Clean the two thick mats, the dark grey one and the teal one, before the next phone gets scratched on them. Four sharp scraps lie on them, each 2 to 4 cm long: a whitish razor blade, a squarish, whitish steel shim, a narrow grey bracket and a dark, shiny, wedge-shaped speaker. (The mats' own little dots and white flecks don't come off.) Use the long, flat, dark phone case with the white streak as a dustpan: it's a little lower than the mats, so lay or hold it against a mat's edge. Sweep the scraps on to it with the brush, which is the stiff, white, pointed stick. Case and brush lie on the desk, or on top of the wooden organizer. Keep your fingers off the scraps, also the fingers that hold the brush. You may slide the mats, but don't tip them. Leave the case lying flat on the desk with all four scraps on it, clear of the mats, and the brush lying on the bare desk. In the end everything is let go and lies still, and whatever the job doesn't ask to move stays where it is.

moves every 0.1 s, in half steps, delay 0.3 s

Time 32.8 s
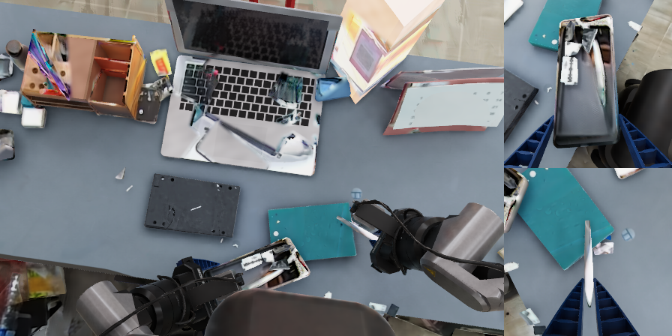C577 R556776278477596516557500582012e609677224 L480781257554580526542501409081e399702197

R531508465500558500500 L371502537500452500490
R527512467500550500500 L371504537500452502490e509474463
R519524470498536500500 L373502541500452502490e515488471
R512534479500522502500 L377500545500450502490
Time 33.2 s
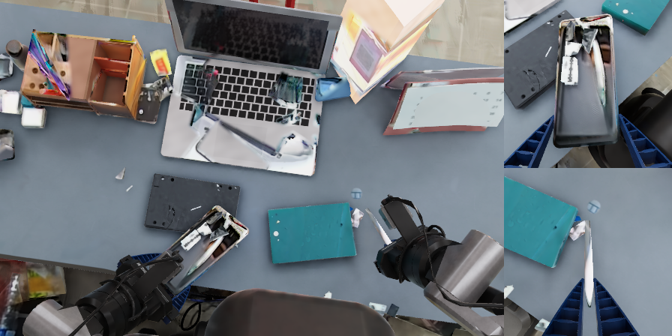C577 R563776275487596526589500546012e611679214 L455780263542580542571500429081e395692186

R511542487500512502500 L380502549500452502490
R507544491 L384504550500456500490
R502536496 L402510545500464500490
R500528496 L417516541500470500490
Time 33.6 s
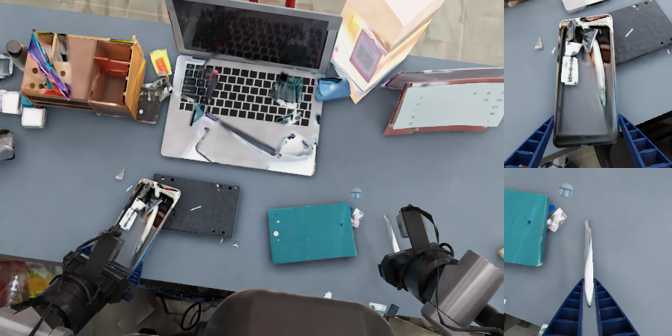C577 R568782270493595529597500524012e609683207 L426781273522581555592501461081e397690182

R500516498 L446524527500480500490
R500510498 L464526519502488500490
R498504498 L483526510502494500490
R498502498 L492522505
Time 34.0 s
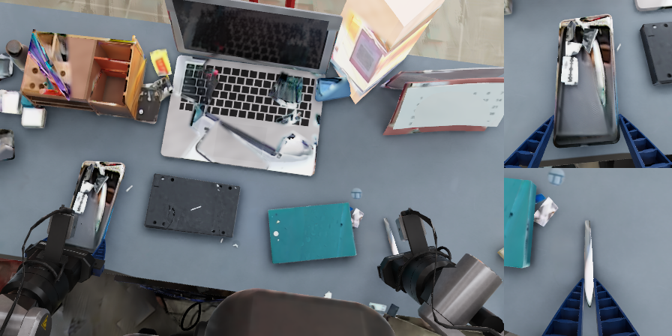C577 R568788270493596529597500524012e608686207 L409784281510581558598501481081e399693184

L500514502
L502508502
L502504502
hold
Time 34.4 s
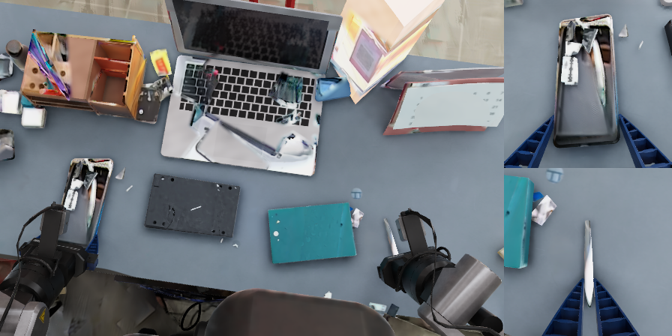C577 R568788270493596529597500524012e607686207 L407788282508581558599502484081e399696186

hold
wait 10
R500500500500500500516 L502502498498500500521
R500500500500500500516 L502500498498500500521
R500490502500500500511 L500492498498500500518
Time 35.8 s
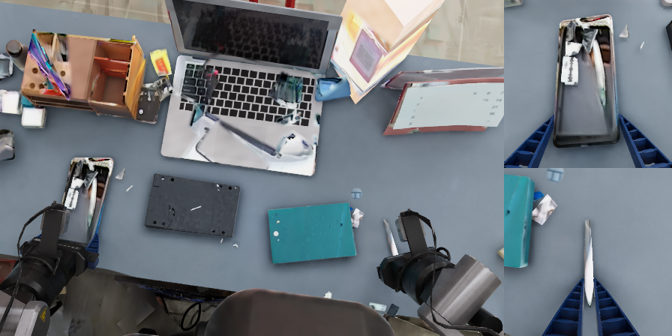C577 R568788270493595529597500524012e607686206 L407788282508580559599502484081e399696186

R500482504 L498480502
R504454500 L497454494
R506430497 L495434484
R509410489 L491418471
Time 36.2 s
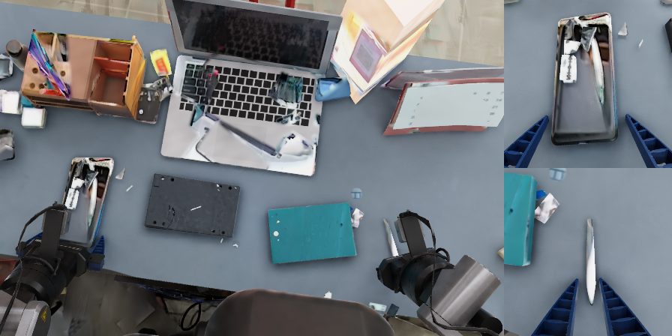C577 R567787269492596528597501524028e608684206 L407787282508581558599501484100e399694185

R509402483 L490412459
R509424485 L491432465
R507448491 L494454474
R505474493 L497476488
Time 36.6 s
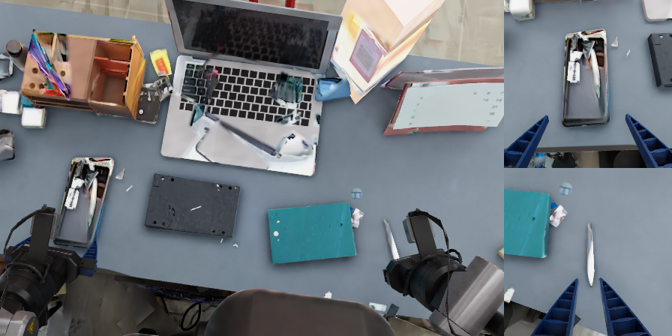C577 R568773267492596528597501523028e612676206 L407775278509581558599501484100e397688180

R504490500e499500492 L498490498
Re497508492 L500496502
L500496502
L500496502
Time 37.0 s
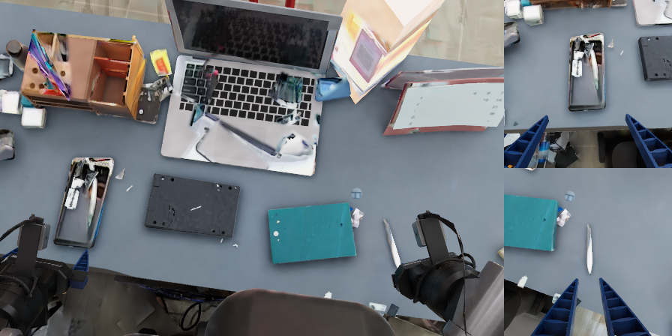C577 R569764265492596529597501524028e615667205 L406767273508581558599501484100e397680175

L500496502
hold
hold
hold
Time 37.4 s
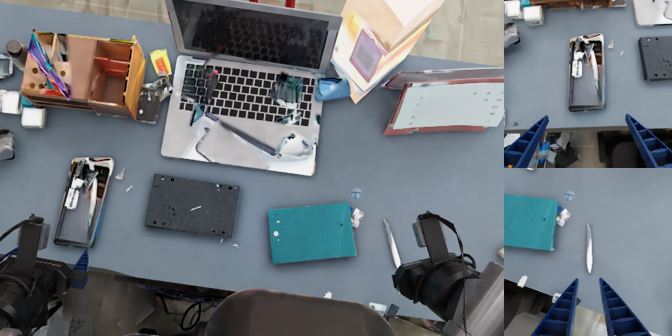C577 R569764265492596528597501524028e615668204 L406767273508581558599501484100e397680175

hold
hold
hold
hold
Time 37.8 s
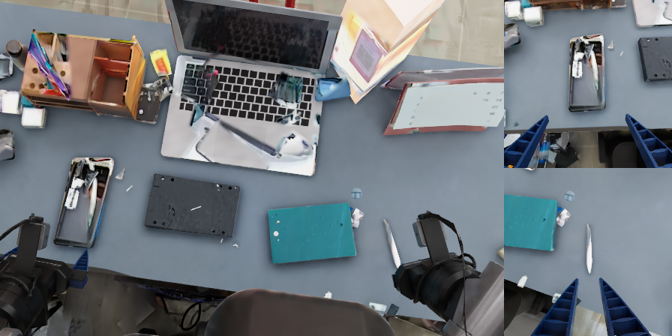C577 R569764265492596529597501524028e615668204 L406767273508581558599501484100e396679175

hold
hold
hold
hold
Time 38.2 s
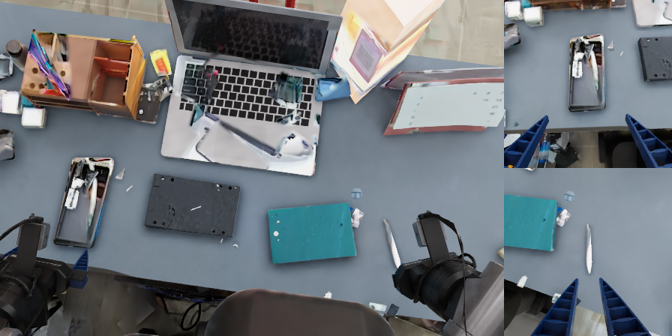C577 R569764265492596529597501524028e615668204 L406767273508581558599501484100e396679175

hold
hold
hold
hold
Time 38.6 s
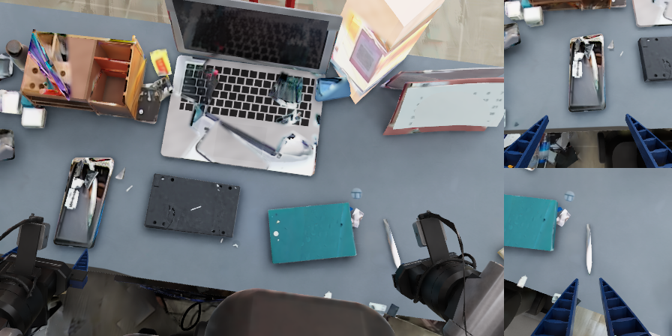C577 R569764265492596529597501524028e615668204 L406767273508581558599501484100e396679175

done
